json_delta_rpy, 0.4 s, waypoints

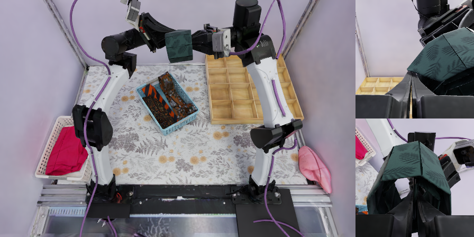R 336 -1 519, -24 97 -1, 52 13 85, 4. L 394 15 513, 0 -93 37, -100 0 -1, 0. Camera -171 -1 960, 50 2 -87, 1 -100 -2

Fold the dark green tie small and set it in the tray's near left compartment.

{"right": {"position": {"x": -4.0, "y": -0.5, "z": -0.5}, "rotation": {"roll": -0.5, "pitch": 3.1, "yaw": 0.9}, "grip": 0.00}, "left": {"position": {"x": 3.4, "y": -6.1, "z": -6.1}, "rotation": {"roll": -2.8, "pitch": 1.3, "yaw": -1.4}}}
